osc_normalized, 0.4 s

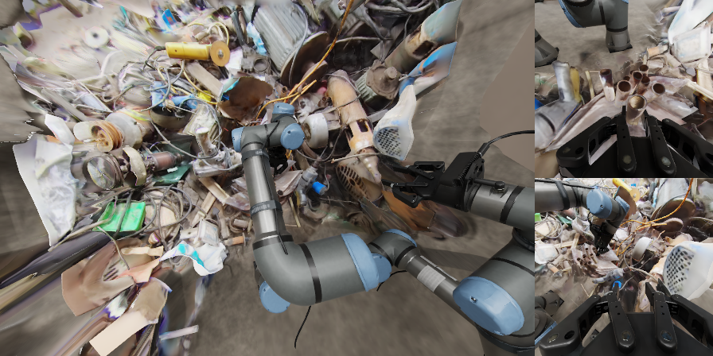R 369 -183 447, 42 29 -86, 57 -82 0, 50. L 460 123 117, -68 24 -69, 33 94 0, 28. Camera 401 223 923, 7 -11 -99, -21 -97 9

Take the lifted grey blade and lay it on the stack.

[0.000, 0.000, 0.000, 0.000, 0.000, 0.000, -0.15, 0.011, 0.005, 0.006, 0.000, 0.000, 0.000, -0.04]
